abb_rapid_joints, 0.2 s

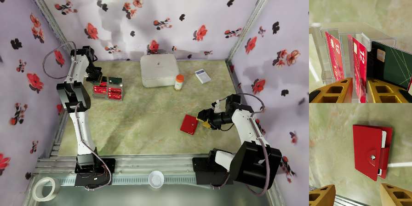R joints -16 68 42 -58 -37 10, 207 -258 103, 23 56 -79, -33 -72 -61, 49. L joints 4 137 132 -79 3 -76, 483 341 97, 9 -3 -100, 98 -15 10, 15. Camera -113 -2 851, 50 -1 -86, -1 -100 0
T_ROB_R: MoveAbsJ [-15.5,68.1,41.5,-58.1,-37.4,9.9], vmax, fine, tool0;
T_ROB_R: g_MoveTo 49.0;
T_ROB_L: MoveAbsJ [4.3,137.1,131.9,-79.5,2.5,-76.1], vmax, fine, tool0;
T_ROB_L: g_MoveTo 15.2;

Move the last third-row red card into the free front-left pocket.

T_ROB_R: g_MoveTo 49.5;
T_ROB_L: MoveAbsJ [4.4,134.8,127.6,-75.4,2.2,-76.5], vmax, fine, tool0;
T_ROB_L: g_MoveTo 15.9;
